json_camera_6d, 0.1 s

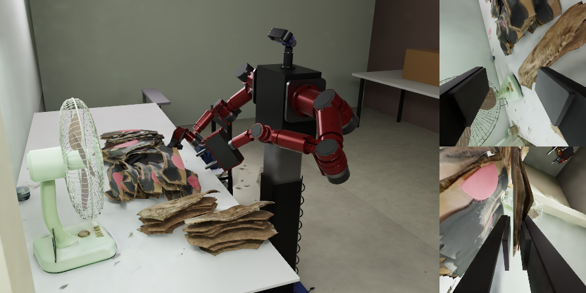R -271 6 2204, -22 33 -92, 34 -86 -39, 9. L -60 52 1614, -72 39 57, 57 80 17, 51. Camera 924, 0 -94 -34
{"right": {"position": [-0.271, 0.006, 2.204], "rotation": [0.914, 0.397, -0.079, 0.338, -0.857, -0.389], "gripper": 0.009}, "left": {"position": [-0.060, 0.052, 1.614], "rotation": [0.395, -0.452, 0.800, 0.569, 0.804, 0.173], "gripper": 0.051}}

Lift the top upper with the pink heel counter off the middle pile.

{"right": {"position": [-0.270, -0.002, 2.202], "rotation": [0.911, 0.408, -0.065, 0.358, -0.858, -0.367], "gripper": 0.000}, "left": {"position": [-0.059, 0.050, 1.615], "rotation": [0.403, -0.466, 0.788, 0.570, 0.801, 0.182], "gripper": 0.051}}
